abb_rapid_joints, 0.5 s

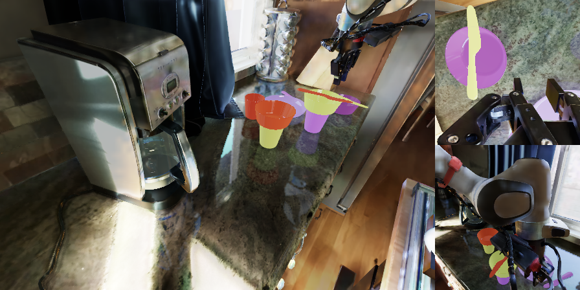R joints -25 0 -8 -128 -12 130 -14, 428 -322 157, -6 -16 -99, 22 96 -17, 34. Camera 270 537 428, 52 -60 -61, -75 -66 1
MoveAbsJ [-25.4,-0.5,-8.4,-128.2,-11.9,130.4,-13.8], vmax, fine, tool0;
g_MoveTo 34.2;

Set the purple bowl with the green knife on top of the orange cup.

MoveAbsJ [-26.3,3.7,-9.5,-129.4,-16.2,137.4,-10.2], vmax, fine, tool0;
g_MoveTo 34.0;
